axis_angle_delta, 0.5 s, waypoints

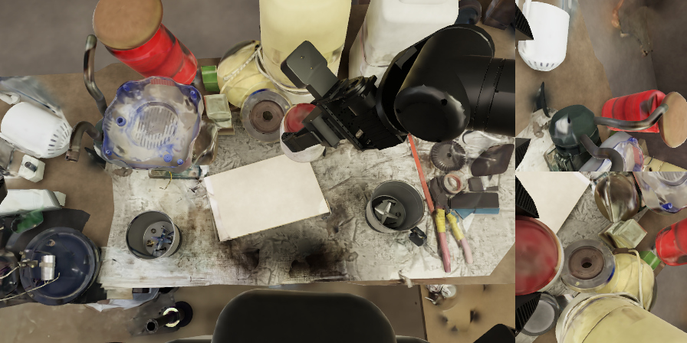R 440 -34 212, 33 37 -87, 74 -67 0, 75. L 369 553 223, 72 -38 -58, -47 -88 0, 94. Camera 145 6 868, 29 6 -95, -1 -100 -7

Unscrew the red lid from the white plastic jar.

right position: -4.7 3.8 -6.0; rotation: 0.00 -0.03 1.00 9.1; gripper: 3.3
